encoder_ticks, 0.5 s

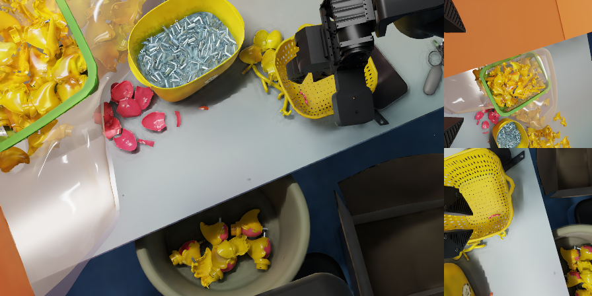R joints -102 -63 108 -106 12 -32 76, 430 -242 143, 13 -2 -99, 20 98 1, 20. L joints -25 138 12 -95 141 79 -3, 371 345 524, 52 -15 -84, -26 -97 2, 108. Camera 150 16 1026, 23 -8 -97, -34 -94 0
893,1329,3272,839,2181,1686,2914,20,1763,3614,2180,963,3649,2952,2009,108

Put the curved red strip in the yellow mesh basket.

951,1606,3305,945,2156,1859,2867,22,1763,3614,2180,963,3649,2952,2009,108
